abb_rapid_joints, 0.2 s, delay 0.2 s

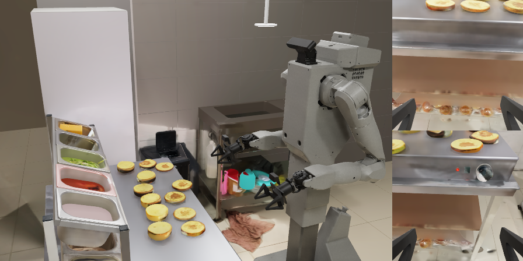R joints 31 -3 -3 126 -3 -25 -1, 447 -248 23, 94 -2 -35, -1 -100 2, 89. L joints -30 3 3 -125 5 25 1, 451 245 17, 93 -1 -35, 0 -100 2, 89. Torso joints -170. Base. Camera 1275 1510 895, -35 -87 -34, -93 37 0
T_ROB_R: MoveAbsJ [30.9,-3.2,-2.6,125.8,-3.3,-25.3,-0.6], vmax, fine, tool0;
T_ROB_R: g_MoveTo 89.4;
T_ROB_L: MoveAbsJ [-30.4,3.2,2.9,-124.7,5.2,25.3,0.5], vmax, fine, tool0;
T_ROB_L: g_MoveTo 89.4;
Set_torso [-170.0];
Set_base [0.0,0.0,0.0];

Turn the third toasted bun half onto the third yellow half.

T_ROB_L: g_MoveTo 89.3;
Set_base [0.8,19.8,0.0];
